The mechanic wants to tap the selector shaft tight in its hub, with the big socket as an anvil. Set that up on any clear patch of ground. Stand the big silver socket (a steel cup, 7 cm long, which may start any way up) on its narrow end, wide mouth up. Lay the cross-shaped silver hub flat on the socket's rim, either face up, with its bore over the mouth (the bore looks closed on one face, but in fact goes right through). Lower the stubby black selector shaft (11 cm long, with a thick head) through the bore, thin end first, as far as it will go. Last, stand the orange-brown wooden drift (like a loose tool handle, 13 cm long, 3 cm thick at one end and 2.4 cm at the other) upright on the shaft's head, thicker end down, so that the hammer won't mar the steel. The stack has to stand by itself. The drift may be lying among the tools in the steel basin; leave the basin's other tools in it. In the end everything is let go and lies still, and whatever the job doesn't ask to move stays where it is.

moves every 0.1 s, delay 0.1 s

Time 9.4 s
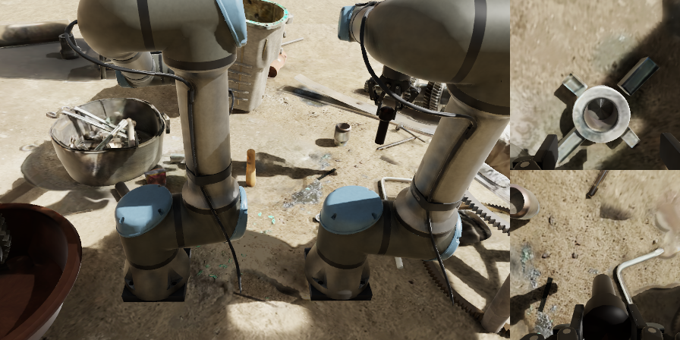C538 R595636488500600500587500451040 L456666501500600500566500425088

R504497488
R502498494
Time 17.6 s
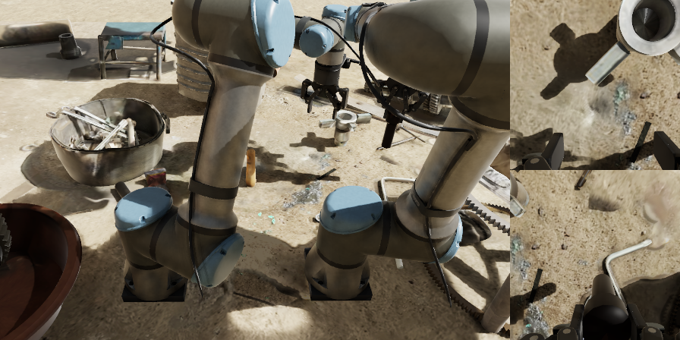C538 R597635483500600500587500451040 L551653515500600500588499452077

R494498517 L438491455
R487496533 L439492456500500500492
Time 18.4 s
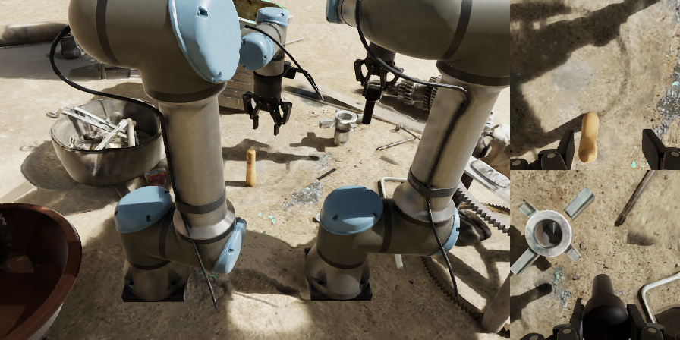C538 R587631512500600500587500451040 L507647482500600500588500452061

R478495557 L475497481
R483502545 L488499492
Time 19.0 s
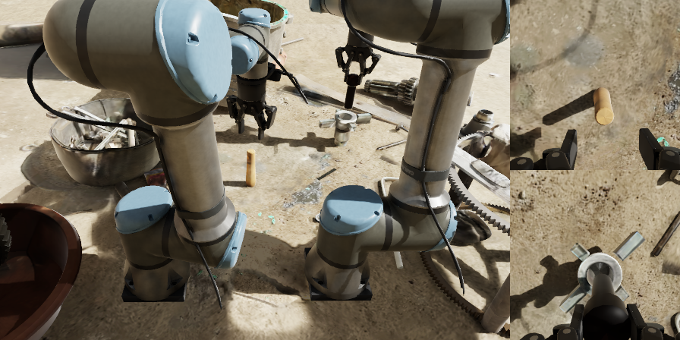C538 R578632535500600500587500451040 L498645476500600500588500452058

R499507500
R499502500
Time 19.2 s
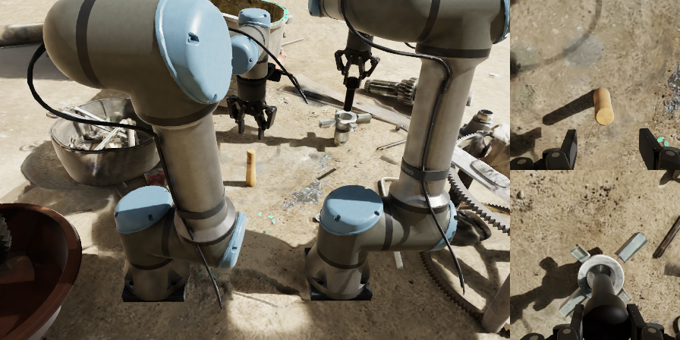C538 R578634535500600500587500451040 L498646476500600500588500452058

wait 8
R500509500501500500490 L500508500
R500518499 L500517501
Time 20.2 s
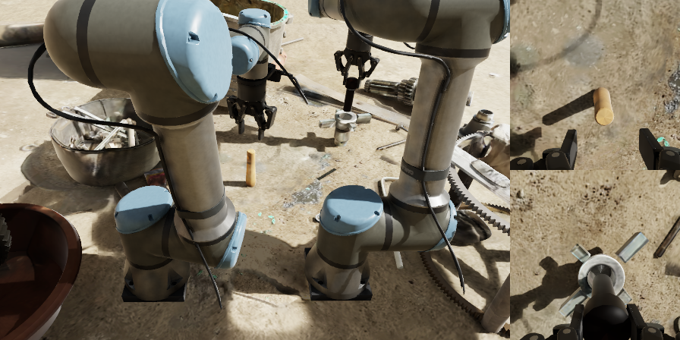C538 R578635535500600500587500451040 L498646476500600500588500452058

R500523499 L499533500
R500521500 L499541500
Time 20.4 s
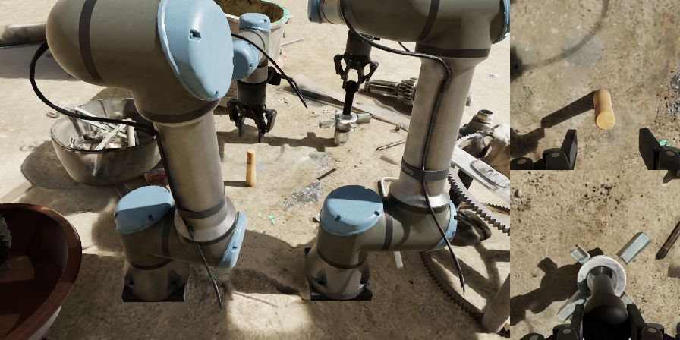C538 R578639535500600501587500451040 L498650476500600500588500452058

R500521501 L499540499
R500521501 L499532500
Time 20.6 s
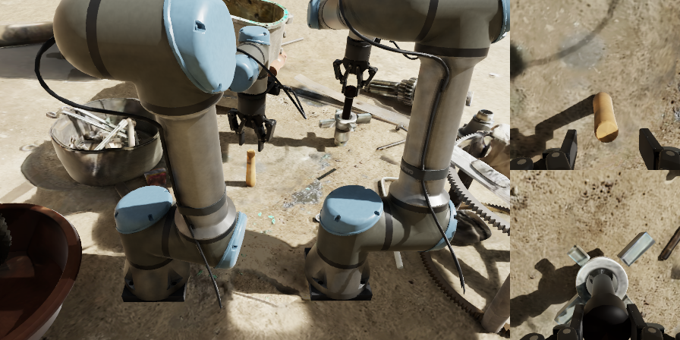C538 R578643535500600501587500451040 L498657476500600500588500452058

R500521500 L499522500
R500521500 L499516500
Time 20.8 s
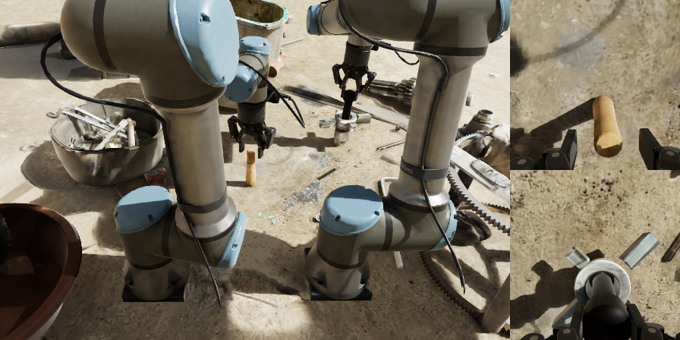C538 R578647535500600501587500451040 L498663476500600500588500452058

R500521500 L500508500500501500474
R500521501 L500503499500501500474
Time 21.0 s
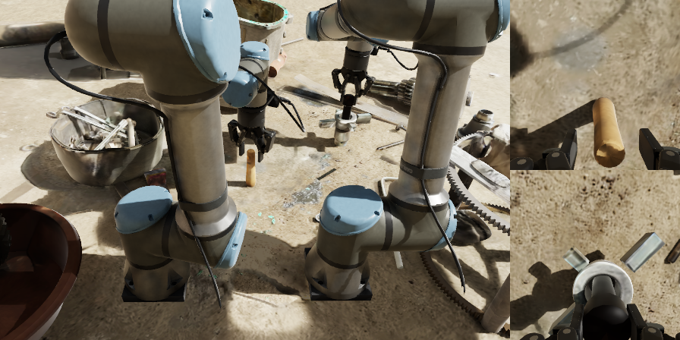C538 R578651535500600501587500451040 L498665476500600500588500452057

R500520501 L500500499500501500460
R500519501 L499500499500500500466
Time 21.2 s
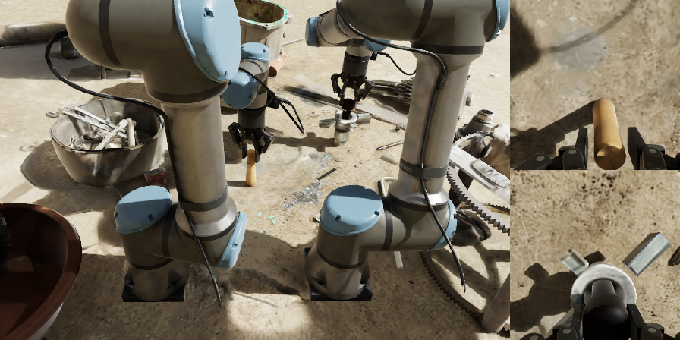C538 R578655535500600501587500451040 L498666477500600500587500451035

R500515500 L499500499500500500472
R500511500 L499500499500500500479
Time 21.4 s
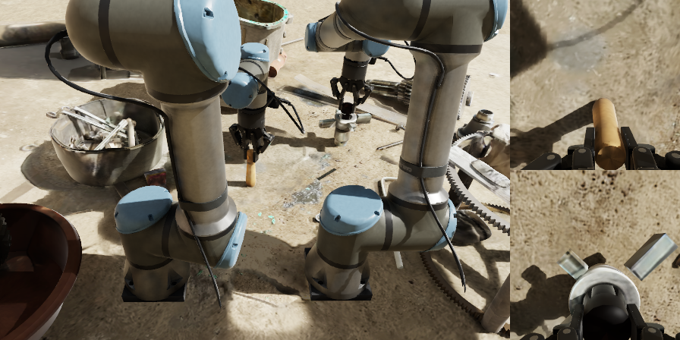C538 R578658535500600501587500451040 L498666476500600500587500451026

R500505500500500500527 L500500500499500500479
R500502501500500500527 L500500500499500500479
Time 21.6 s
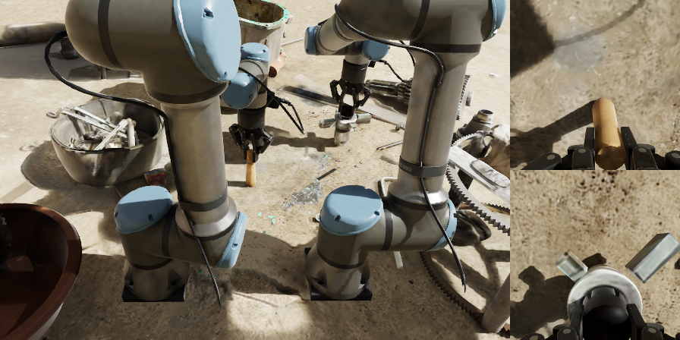C538 R578660535500600501587500451040 L498666476500600500587500451026

R500500501500500500527
R500500501500500500518
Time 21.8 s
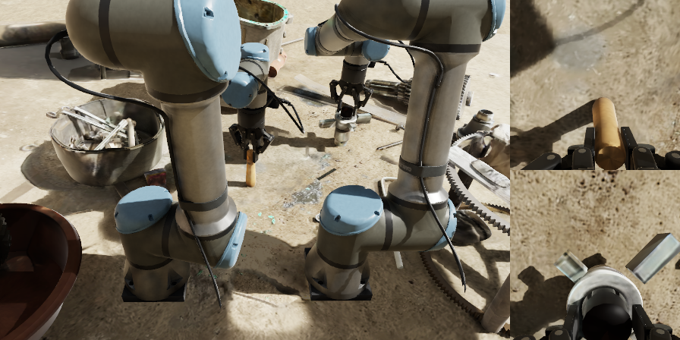C538 R578660535500600500587500451056 L498666476500600499587500451026

R500499500501500500506
hold
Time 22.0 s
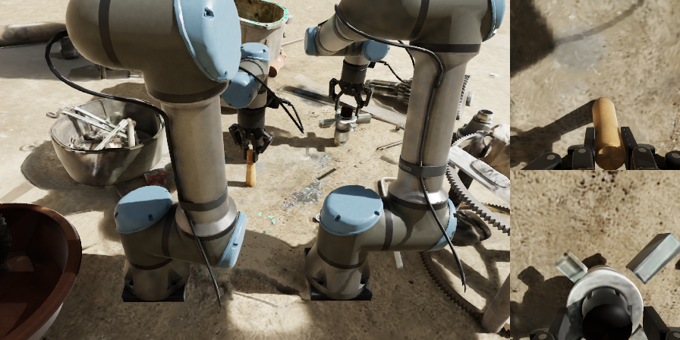C538 R578660535500600500587500451067 L498666476500600499587500451026

hold
hold
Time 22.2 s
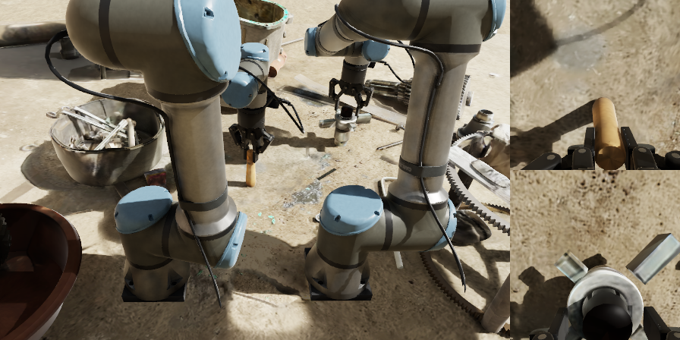C538 R578660535500600501587500451068 L498666476500600499587500451026

hold
R500490501 L500490500
R500480500 L500479500
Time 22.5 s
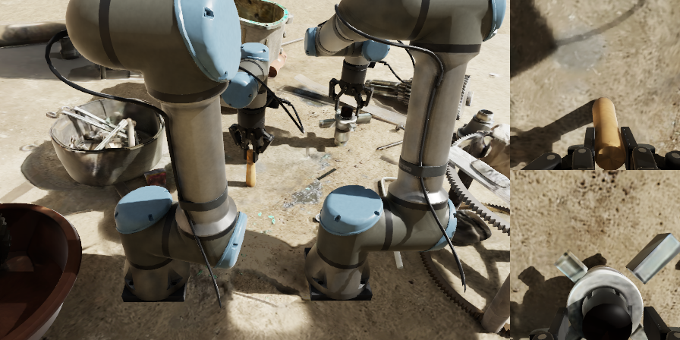C538 R578660535500600501587500451068 L498665476500600499587500451026

R506471498500500503500 L507463506
R512468495500500506500 L514456512
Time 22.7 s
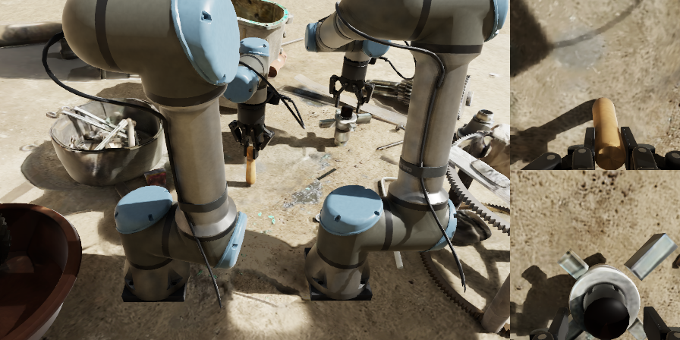C538 R578656535500600501587501451068 L498661476500600499587500451026

R529478490500501514500 L532458524
R541489486500502520500 L544465531
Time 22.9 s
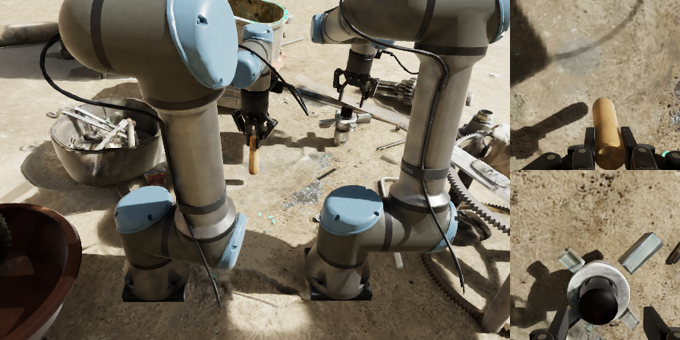C538 R581650534495600501587505451068 L502653479500600499587500451026

R556500480500503527500 L554473538
R561502477500504531500 L556475539
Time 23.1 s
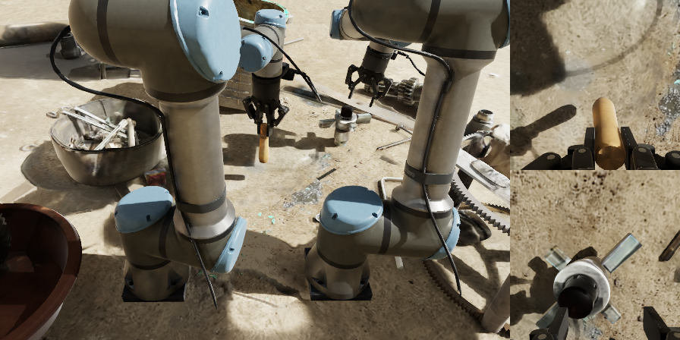C538 R589649531481598501585517450068 L510647485500600499587500451026

R559503478500504529500 L557477541
R552503481500503526500 L557477540
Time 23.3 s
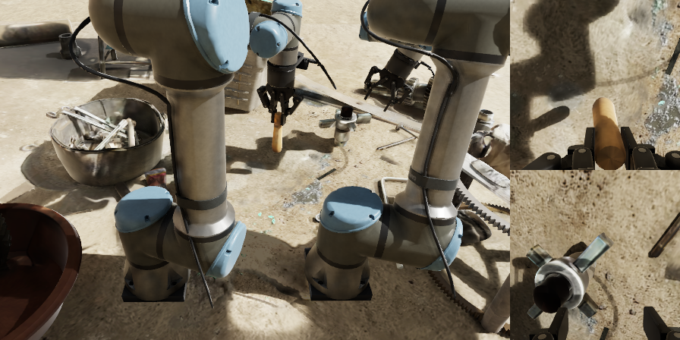C538 R600649526462592502579534448068 L521642493500600499587500451026

R537503487500501518500 L557477541
R527502490500501513500 L557477540
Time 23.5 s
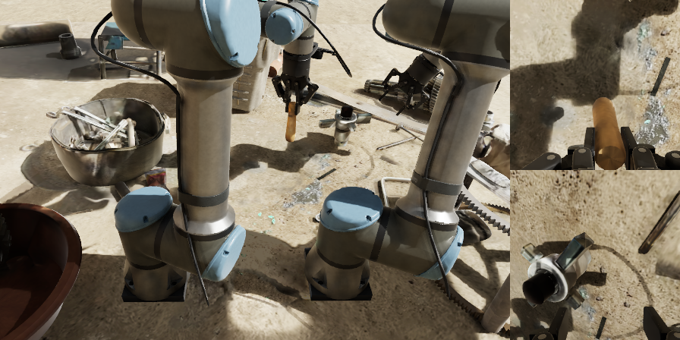C538 R609649523448585502572545447068 L531638501500600499587500451026

R512501495500501505500 L557476541
R506502498 L557477540
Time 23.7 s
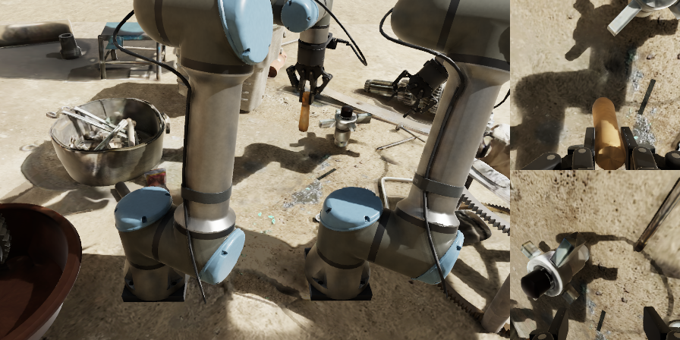C538 R613649522442581503568550447068 L542633508500600499587500451026

L558477541
L558477540
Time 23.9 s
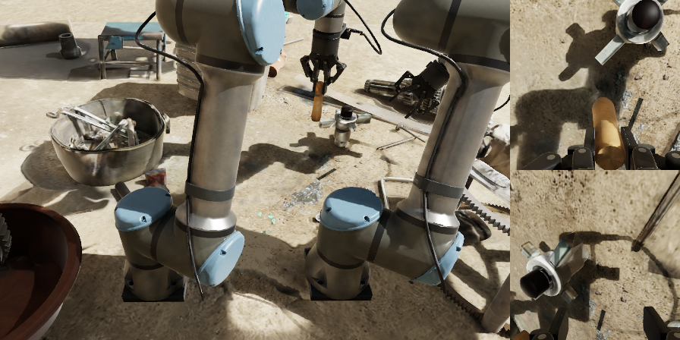C538 R614649521442581503567551446068 L552629516500600499587500451026

L555478538
L551480536
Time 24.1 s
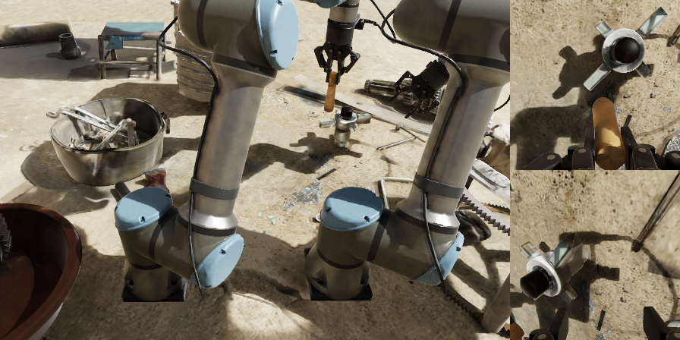C538 R614649521442581503567551446068 L563624524500600499587500451026

L540492528
L531501521
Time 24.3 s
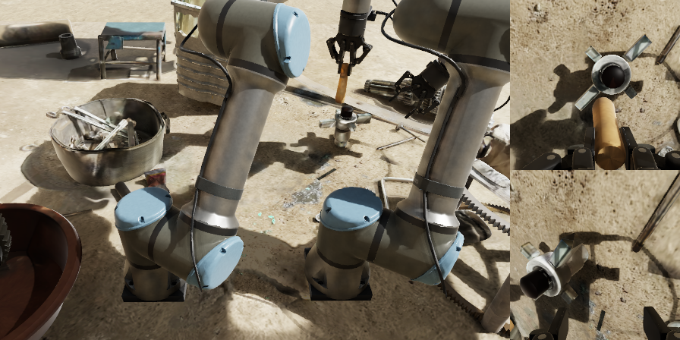C538 R614649521442581503567551446068 L572621530500600499587500451026

L516513510
L508517505
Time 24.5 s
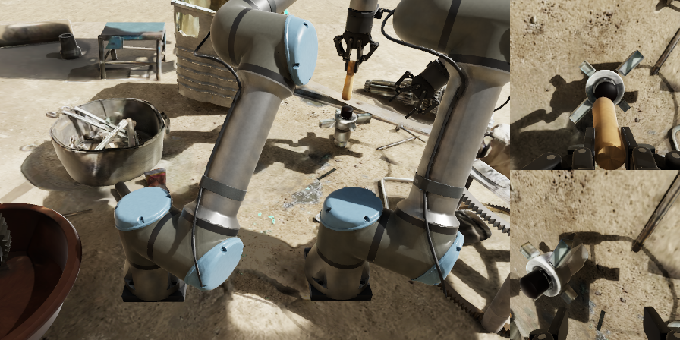C538 R614649521442581503567551446068 L576622534500600499587500451026

L502514500
L502504499
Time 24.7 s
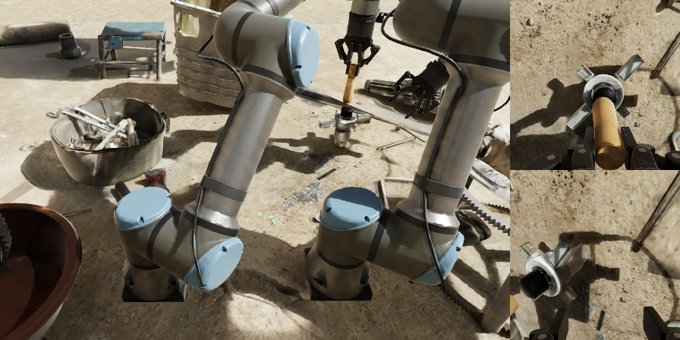C538 R614650521442581503567551446068 L577625534500600499587500451026

hold
hold
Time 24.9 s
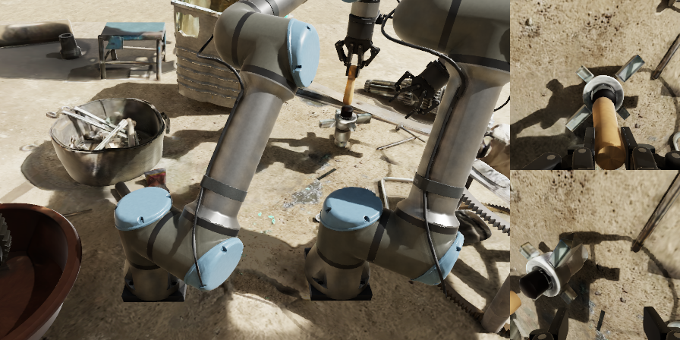C538 R614650521442581503567551446068 L578626534500600499587500451026

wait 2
L502506500
L503513501
L503515501
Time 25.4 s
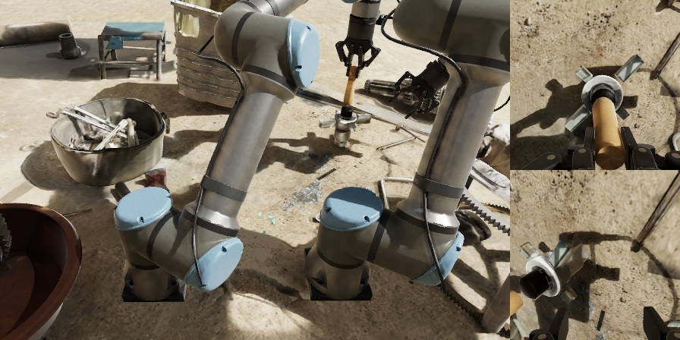C538 R614650521442581503567551446068 L578627534500600499587500451026

L501514501
L500509500500500500533
